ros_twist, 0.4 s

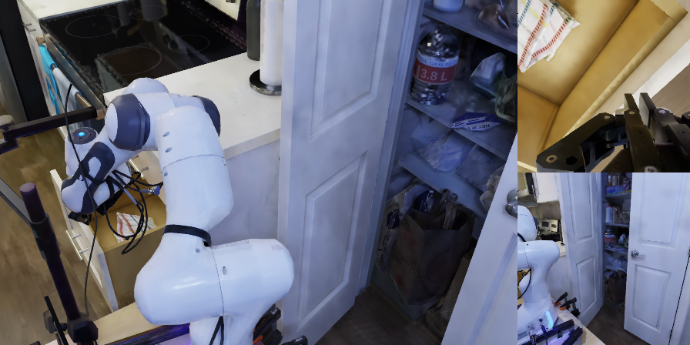R 706 50 -190, 23 8 -97, -57 82 -6, 9. Camera -499 248 877, 65 -43 -63, -55 -83 0

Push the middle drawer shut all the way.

twist: {linear: {x: -0.062, y: 0.081, z: 0.010}, angular: {x: -0.32, y: 0.17, z: 0.39}}
gripper: {position: 0.005}
